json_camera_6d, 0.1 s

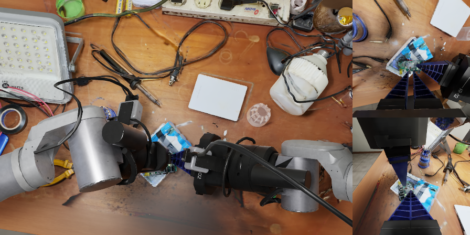R -13 87 968, -86 -5 51, 15 -97 17, 0. L -43 96 951, 31 14 94, 95 -11 -29, 14. Camera 1011, 0 -17 -99
{"right": {"position": [-0.013, 0.087, 0.968], "rotation": [-0.489, -0.222, -0.843, 0.151, -0.974, 0.169], "gripper": 0.000}, "left": {"position": [-0.043, 0.096, 0.951], "rotation": [-0.067, -0.984, 0.166, 0.949, -0.114, -0.292], "gripper": 0.014}}

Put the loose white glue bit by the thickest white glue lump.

{"right": {"position": [-0.012, 0.087, 0.971], "rotation": [-0.492, -0.223, -0.841, 0.153, -0.974, 0.169], "gripper": 0.000}, "left": {"position": [-0.042, 0.098, 0.956], "rotation": [-0.068, -0.984, 0.166, 0.949, -0.116, -0.294], "gripper": 0.012}}
